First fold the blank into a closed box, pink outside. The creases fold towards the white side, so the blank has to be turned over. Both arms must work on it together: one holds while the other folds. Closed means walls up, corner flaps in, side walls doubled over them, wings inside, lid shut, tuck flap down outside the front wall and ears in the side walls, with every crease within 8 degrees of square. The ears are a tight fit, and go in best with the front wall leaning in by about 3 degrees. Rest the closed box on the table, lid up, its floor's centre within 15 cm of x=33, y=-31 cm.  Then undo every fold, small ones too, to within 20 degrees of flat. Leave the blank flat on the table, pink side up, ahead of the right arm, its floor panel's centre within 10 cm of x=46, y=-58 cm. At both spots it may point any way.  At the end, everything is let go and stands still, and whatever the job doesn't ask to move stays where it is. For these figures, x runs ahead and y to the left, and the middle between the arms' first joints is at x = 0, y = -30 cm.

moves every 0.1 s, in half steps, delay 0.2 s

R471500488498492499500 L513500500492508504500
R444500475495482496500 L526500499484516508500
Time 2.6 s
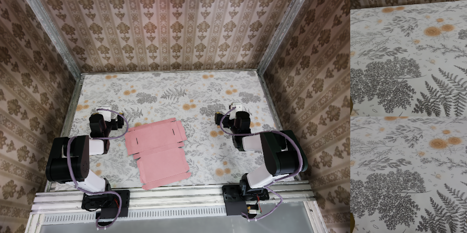C560 R569720381492545589600502508093 L418716380495542591600506503093

R437498470495480496500 L530496500483520510500
R431494465495478496500 L538480506483526512500
R429490464496478495500 L547476508485532514500
R435492466495480494500 L545480507483530512500
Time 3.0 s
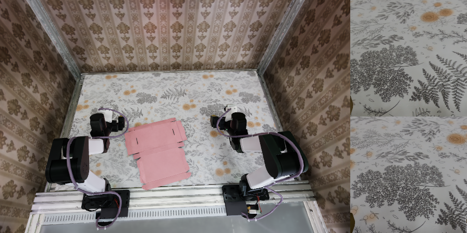C560 R561720378484548586599502517093 L419719379498551586600509497093

R434496465495480494490 L546484502480530513500
R437496465494480491490 L547486498478532513500
R441494468496482492495 L544484498482530511500
R437490470496482492490 L544482498482530511492
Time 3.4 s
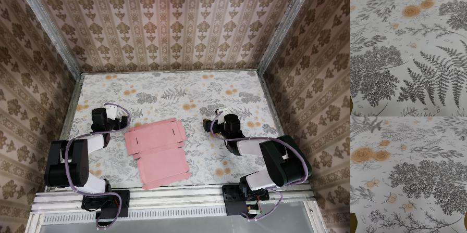C560 R548721372473551581595502531084 L425719379505561579598514483093

R433486472499480492491 L546484495480532513492
R438482479500482493495 L545482497482530511500
R433474482501482496490 L545484497479532512500
R429468484501482496490 L545490494476532512500
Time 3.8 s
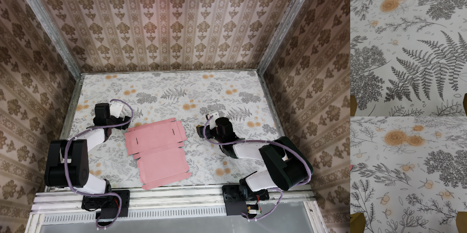C560 R537723365464557574590501543075 L431718380511569572594517469086

R434468485502482497495 L542496491477530510500
R430472483502482497490 L544506488474530511492
R428476479501480496490 L545514484469530511492
R432478481501482496495 L542510487472528511500
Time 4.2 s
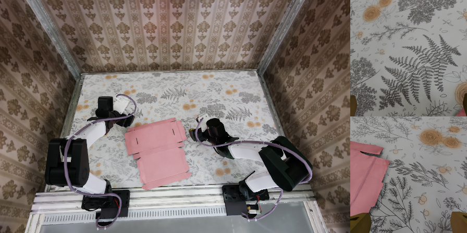C560 R527721361457559568585500553061 L436716380515575564588519457083

R429482481498480496490 L544504488472530511500
R427490477496480492491 L542504484472532511500
R432494477496482492495 L539506485472528511500
R427494475495480494490 L542508481472530511492
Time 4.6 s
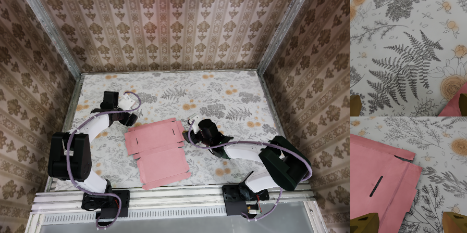C560 R516719356450560562577500563047 L441716380518583553581518444079

R427494475495478494490 L543508480469530511492
R431494478495480494495 L537508481470528510500
R426492472495478494490 L537508478469528511500
R421492468495474494490 L537508475468530513500
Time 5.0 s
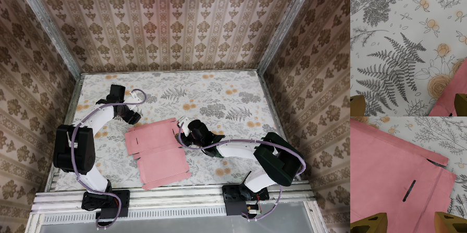C560 R505719352445563554570499572037 L447716381519589541572515432071

R424494468495476494495 L535508474469528511500
R421494465494474495490 L535508474468530513492
R422496464494472495491 L533508470466528515492
R425496466495472494495 L531508473468528513500
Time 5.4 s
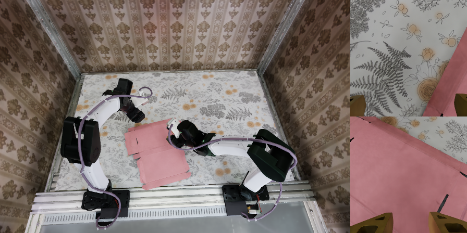C560 R495719348442566547563500578026 L452716381519593530564512424069

R450496477496480495491 L534508468465530516500
R474496485498488496491 L534508465461534518500
R489498492500492497485 L535508467459534521492
R489498494501494498489 L530510460460532520492
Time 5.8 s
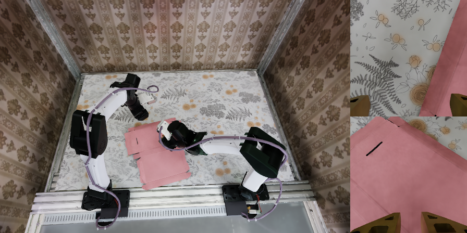C560 R486718344438568539555501584010 L459716382517597516551505414064

R488496496500494500500 L519510454461528518500
R488496496500494500500 L503508452468520516500
R488494496 L500506457471518515500
R490494497 L500506460472516514500
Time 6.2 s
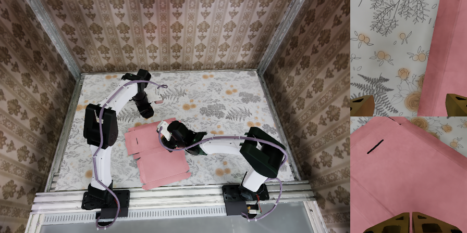C560 R486719344438569539554501584000 L466716382512599503539498408056

R494496498 L507506465472518514500
L509506464472518514500
L509506462471518515500
L502506461473514512500
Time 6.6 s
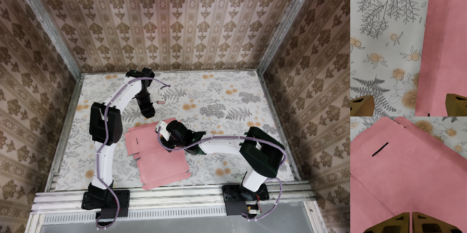C560 R485718344437568538552501585000 L467716382509600497534494406056

L495506461477510510492
L489506459480508510492
L489504464483506510500
L491504468484506508500
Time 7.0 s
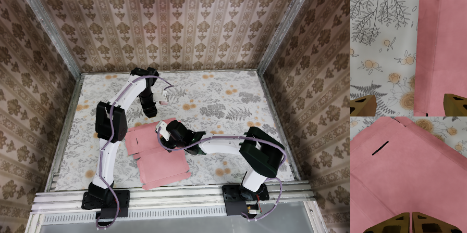C560 R485718344438569537552501585000 L469716381506599492529490405049

L492504471485506506500
L494504475486504505500
L496504479489502504500
L496502485492502504500
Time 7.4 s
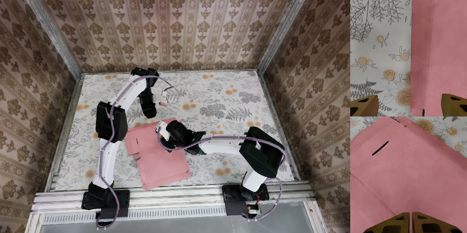C560 R485718344438569537552501585000 L468716379504599488528487405049

L499500492
hold
hold
hold
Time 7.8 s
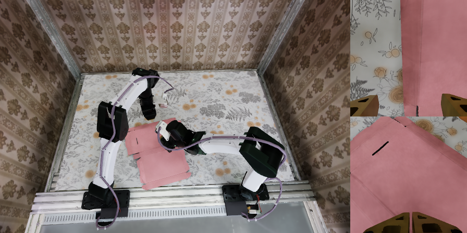C560 R485718344438569537552501585000 L468717377503599484527484405049

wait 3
R506516515503504502500 L497520498
R512532527504508505500 L495538494498500499500
R517548538507510508500 L492556487497502498500
R526556542507512510500 L494560491
R529556547509514512500 L497556498505502494500
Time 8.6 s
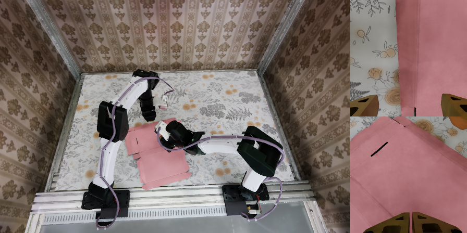C560 R484721345437568539553501585000 L467722374501598480527480406049

R524548548512512514500 L499550504509502492500
R513524535510508513500 L502526511512502491500
R507504520509506512500 L506506515512500491500
R505502506508502509500 L508502516512500491500
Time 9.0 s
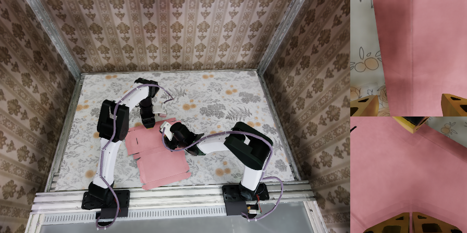C560 R489732351439566543559501581000 L466732371499597476525477406049

R510514500507502508500 L506508512509500492500
R518532496 L505516506508500493500
R522542494 L503522502508498493500
R519538494 L503516502506498495500
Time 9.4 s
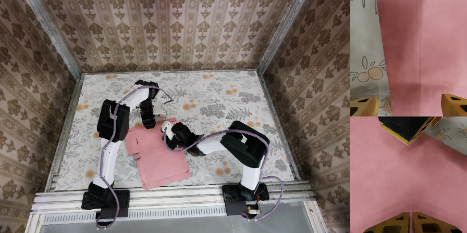C560 R488732352437563545559501581000 L466734372500598479524479405049

R518528496 L504508505505498494500
R519528494 L504508505505498494500
R520528493 L504508505505498494500
R523532492 L504508505505498494500
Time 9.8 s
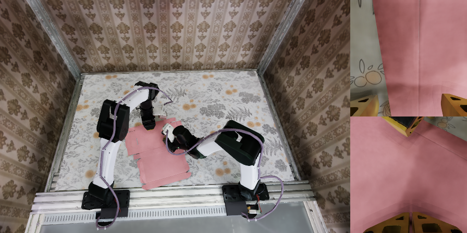C560 R488735352436561546559501581000 L466735372501598479524480405048

R527538491496502495500 L504508505505498494500
R530544487496502495500 L504508505505498494500
R531548486496502492500 L504508505505498494500
R531548486494502491500 L504508505505498494500
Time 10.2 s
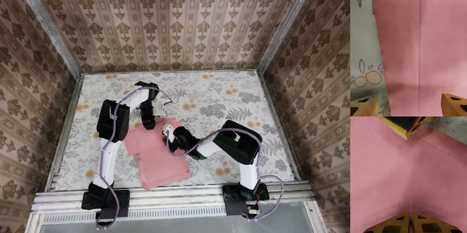C560 R488736352434558547559501581000 L466735372501598479524480405048

R534548485491502488500 L504508505505498494500
R535548484492502487500 L504508505505498494500
R535548484491502486500 L504508505505498494500
R536548482491502486500 L505508504505498494500
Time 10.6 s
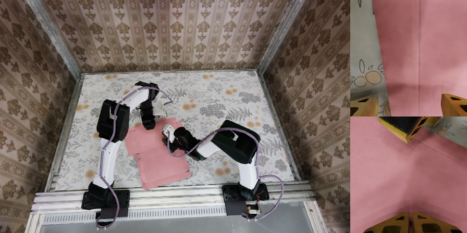C560 R487736353433556548559501581000 L466735372501598479524480405048

R536548482491502486500 L505508504504498495500
R535546484491502486500 L505508504504498495500
R532546484491502486500 L505508504504498495500
R528542486491502486500 L505508504504498495500
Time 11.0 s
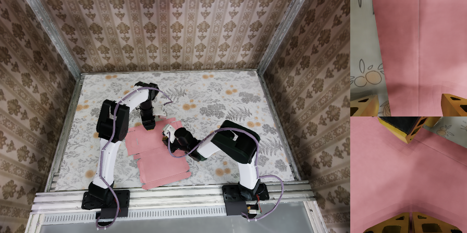C560 R488736352432555549559501581000 L466735372501598480524480405048

R528542486489502484500 L504508505504498495500
R528542486489502484500 L504508505504498495500
R528542486489500484500 L504508505504498495500
R528542486489500484500 L507508498504498495500
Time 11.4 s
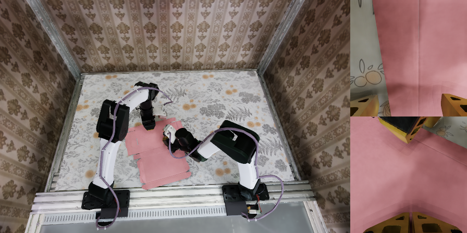C560 R488736352431554549559501581000 L466735372501598480524480405048

R528542486489502484500 L508506489504498495500
R527542488489502484500 L510506483504498495500
R527542488489502484500 L510506477
R526542485489500484500 L510504470
R527542488489502484500 L512504464
R527542488489502484500 L511504466494498498500
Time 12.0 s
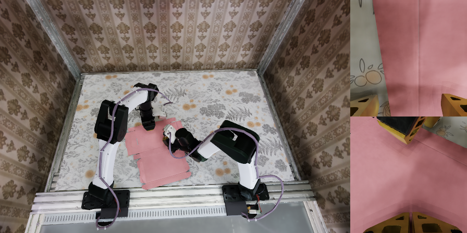C560 R488736352431554549559501581000 L466735372502599484524484404048

R527542488489502484500 L510504470494496498500
R528542486489502484500 L508496473490496497500
R527542488489502484500 L508490473490496497500
R527542488489502484500 L509484474488496496500
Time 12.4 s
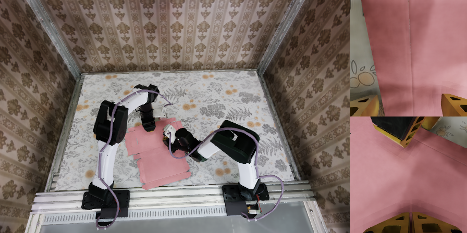C560 R488736352431554549559501581000 L467735371502599485523485404048

R527542488489502484500 L509480474485496496500
R527542488489502484500 L508472476478496493500
R527542488489502484500 L508466476469496491500
R527542488489502484500 L505476476473496492500
R525542487489502484500 L501486476478498496500
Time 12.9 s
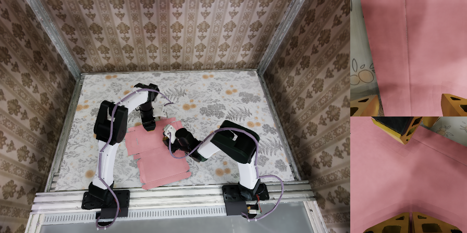C560 R488736352431554549559501581000 L467733370503598482523482405048

R528542486489502484500 L495492474484498498500
R527542488489502484500 L496492482488498496500
R527542488489502484500 L498494489492498497500
R527542488489502484500 L498494489492496497500
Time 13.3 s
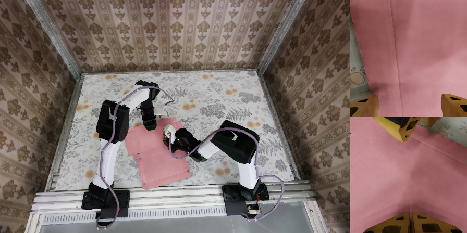C560 R488736352431554549559501581000 L468732368504597475523475406048

R527542488489502484500 L498494493494496498500
R527542488489502484500 L500496497
R527542488489502484500
R527542488489502484500
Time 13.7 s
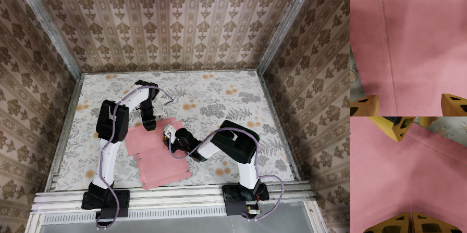C560 R488736352431554549559501581000 L468731367506596472524472407048

R527542488489502484500
R527542488489502484500
R527542488489502484500
R527542488489502484500
R527542488489502484500 L493500522496500499500
R527542488489502484500 L490502540494500498500
R527542488489502484500 L488502539494500498500
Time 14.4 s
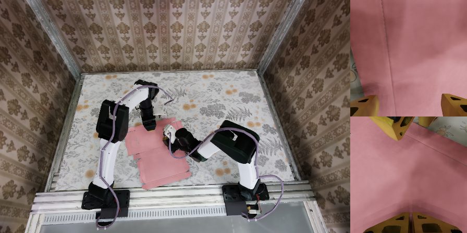C560 R488736352431554549559501581000 L468731368506596471524471407048

R527542488489502484500 L487502510493502500500
R527542488489502484500 L493496490493504500500
R527542488489502484500 L501502486493506500500
R527542488489502484500 L503510490494506498500
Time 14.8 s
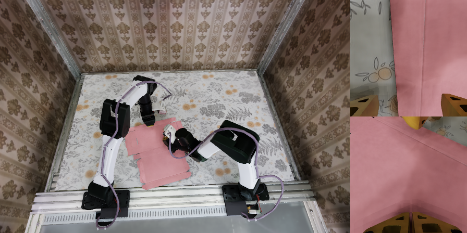C560 R488736352431554549559501581000 L467732374507595470526469409048

R527542488489502484500 L503516492494506498500
R527542488489502484500 L503520492492504497500
R527542488489502484500 L502514494494504498500
R527542488489502484500 L502508497
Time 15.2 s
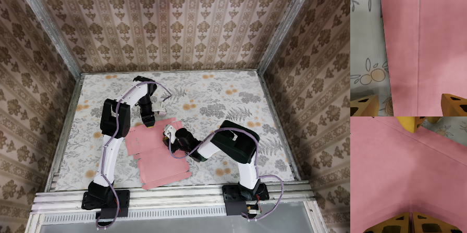C560 R488736352431554549559501581000 L467734373507594467525466409048

R527542488489502484500 L503504490
R527542488489502484500 L506504482
R527542488489502484500 L505504476
R525542487489500484500 L507504470
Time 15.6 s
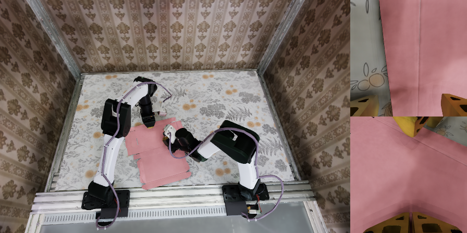C560 R488736352431554549559501581000 L467734373507594466525465410048

R525542487489502484500 L505504474
R527542488489502484500 L505504476
R527542488489502484500 L508504476
R527542488489502484500 L508504473
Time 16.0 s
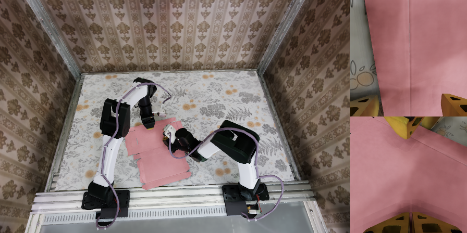C560 R488736352431554549559501581000 L467734371508593465525464410048

R526542485489502484500 L509504474
R527542488489502484500 L509504474
R527542488489502484500 L508504473
R527542488489502484500 L509504474
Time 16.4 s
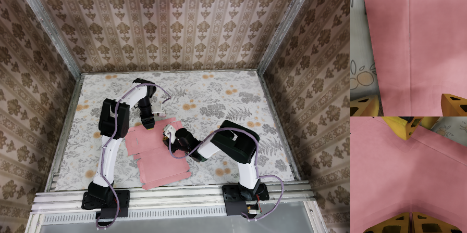C560 R488736352431554549559501581000 L467734371509594467525466409048

R525542487489502484500 L509504474
R527542488489502484500 L508504473
R527542488489502484500 L509504474
R527542488489502484500 L509504474
R527542488489502484500 L508504473
R527542488489502484500 L509504474
R525542487489502484500 L509500472
R527542488489502484500 L509496472
R527542488489502484500 L510492470
R527542488489502484500 L510490467
R527542488489502484500 L510486467
R527542488489502484500 L509482469
R527542488489502484500 L509482469494502501500
R527542488489502484500 L509482469494502501500
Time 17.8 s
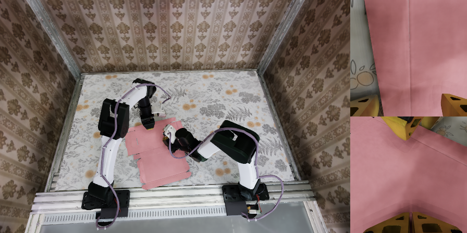C560 R488736352431554549559501581000 L467734370509594468525466409048

R527542488489502484500 L511482468494504501500
R525542487489502484500 L509482469494502501500
R527542488489502484500 L509482469494502501500
R527542488489502484500 L510482470494502501500
R527542488489502484500 L511482473494502501500
R527542488489502484500 L511484476493502500500
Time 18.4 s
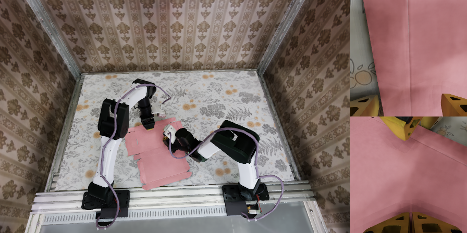C560 R488736352431554549558501581000 L466734370508594468525467409048

R526542489489502484500 L510486477492502497500
R526542489489502484500 L510486477492502497500
R526542489489502484500 L510486477492502497500
R526542489489502484500 L511486478492502497500
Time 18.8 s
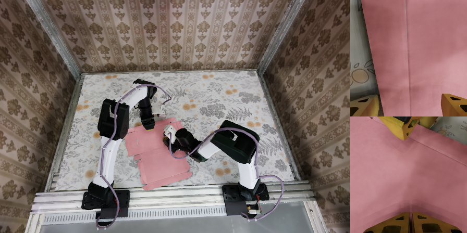C560 R488736352431554548558501581000 L466734369507595469525468409048

R526542489489502484500 L510490480492502497500
R526542489489502484500 L506494482492500497500
R526542489489502484500 L502496491
R526542489489502484500 L502496491
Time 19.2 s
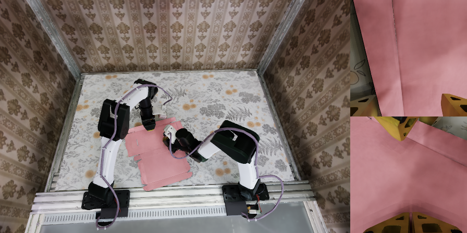C560 R488736352431554548558501581000 L467732368507594467524467409049

R527542491489502484500 L503496492
R527542491489502484500 L503496492
R526542489489502484500 L503492492
R527542491490502483500 L502488494
R527542491490502483500 L502482494
R527542491490502483500 L502478494
R527542491489502484500 L502478494
R527542491489504484500 L504480495
R526542492489504482500 L505482494
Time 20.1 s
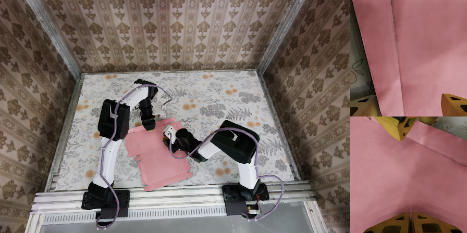C560 R488736352430553548558501582000 L467732367506594467525466409049

R526542492489504482500 L505484494
R526542492489504482500 L506484495
R526542492489504482500 L506484495
R526542492489504482500 L506484495
R526542492489504482500 L506484495
R526542492489504482500 L506484495
R526542492489504482500 L506484495
R526542492489504482500 L506484495
R526542492489504482500 L506484495
R526542492489504482500 L506484495
R528542493489504482500 L506484495
R528542493489504482500 L504488501
R526542492489504482500 L504494505498496496500
R526542492489504482500 L502498507498494496500
R526542492490504483500 L502502511498492496500
R526542492490504483500 L502508511498492496500
R528542493489504482500 L502514511499494494500
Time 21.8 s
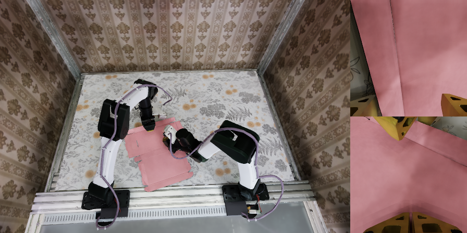C560 R488736351430553548557502582000 L467732367506594466525466410049

R528542493489504482500 L502514511499494494500
R528542493489504482500 L502514511499494494500
R526542492489504482500 L502514507499494494500
R526542492489504482500 L505512504499494494500
R528542493490504483500 L506510499501496496500
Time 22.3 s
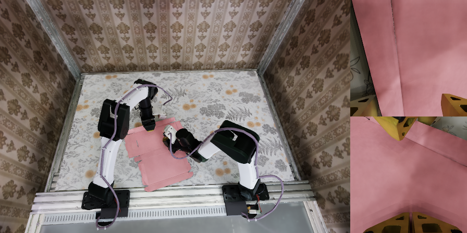C560 R488736351430553548557502582000 L467732367506594466526465410049

R528542493490504483500 L506510495501496496500
R528542493489504482500 L505502496
R528542493489504482500 L507496498
R528542493490504483500 L507490500
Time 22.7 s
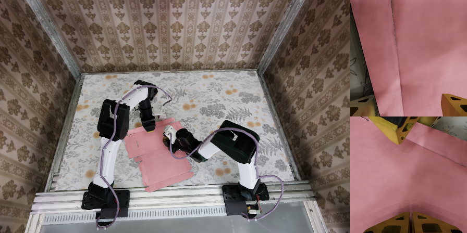C560 R488736351430553547557502582000 L467733366507594466527465410049

R528542493490506483500 L507486500
R528542493490506483500 L507482498
R528542493490506483500 L508480496
R528542493490506483500 L509476494
R528542493490506483500 L509474492
R528542493489506482500 L510470490
R528542493489504482500 L511470488
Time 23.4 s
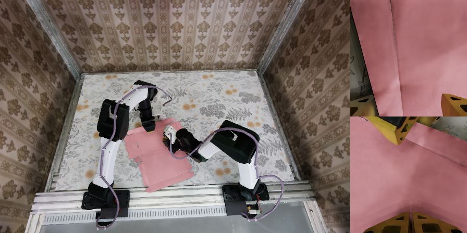C560 R488736351430553547557502582000 L467733366507594466528465411049

R528544493489506482500 L511472488
R529544495489506482500 L510474490
R530544493489506482500 L512476491
R530544493489506482500 L512478491
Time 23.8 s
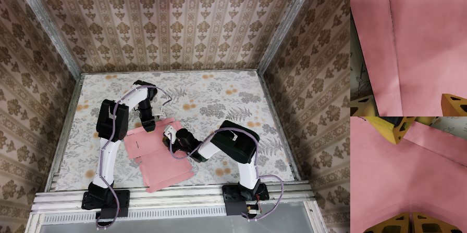C560 R487735351430553548557502582000 L467732365507594466529466411049

R530546493489506482500 L512478491
R530544493489506482500 L512478491
R530544493489506482500 L512478491
R530546493489506482500 L512478491
R530546493489506482500 L512478491
R530546493489506482500 L512478491
R530546493489506482500 L511486496
R530546493489506482500 L510492500
R530546493489506482500 L508500503
R530546493489506482500 L507506508
R518518496489506482500 L506510512
R507490498489506482500 L504516518
R503478500489506482500 L504518518
R503474470490498480500 L504518521
R502472444492492481500 L502520524
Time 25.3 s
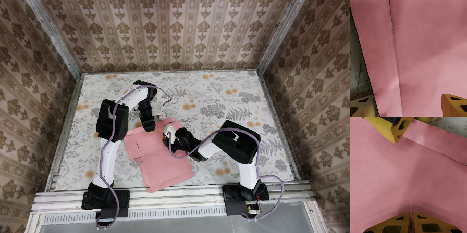C560 R488735351432558546557502582000 L467731364508593465529465411049

R500472447494492488500 L500522530504502498500
R494464435494486491500 L495526539508502499500
R490454430496484495500 L491530548513502500500
R489454439498486499500 L487530543513502502500
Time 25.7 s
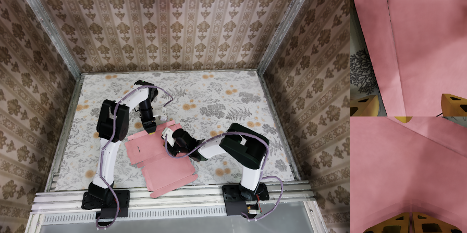C560 R490736344438568539554501584000 L469730362510591461528459413049

R480456440502484501500 L489524537513502502500
R473458447502484504500 L491514536514500501500
R466460439502482504500 L490508530512500501500
R465462433502480504500 L493504520509500502500
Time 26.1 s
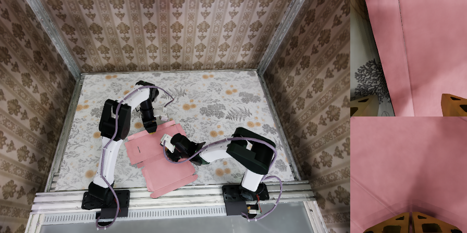C560 R491735334440573532548500588000 L469733364509592462526461412049

R470464450501484506500 L497502510
R477462470501490508500 L500502500
R481462486501494508500
R484474485502494511500 L501500496
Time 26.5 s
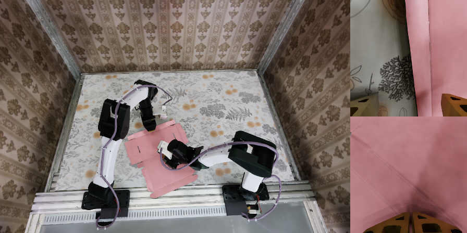C560 R489736327440575528542500591000 L468734367509594466527465410049

R488486483502494511500 L502500494
R492494481502494511500 L502500494
R493502480501494508500 L502500494
R493508480499494504500 L499500494
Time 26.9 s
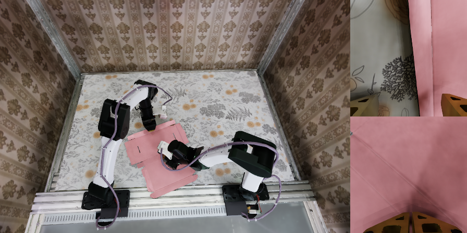C560 R489736327438573529541500591000 L468734368509594466527465410049

R494508481498494503500 L498500496
R496512479499494502500 L498500496
R498518476497494500500 L499500494
R500524477496494499500 L499500494
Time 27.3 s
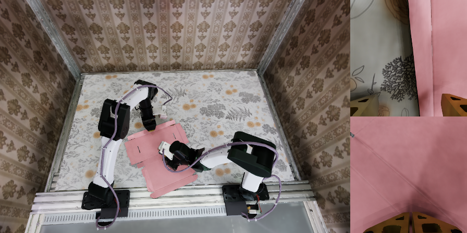C560 R489736327436571529541500591000 L468734368509594466527465410049

R504530475495494496500 L499500494
R505532474495494494500
R507528475495494494500
R509528474494494491500
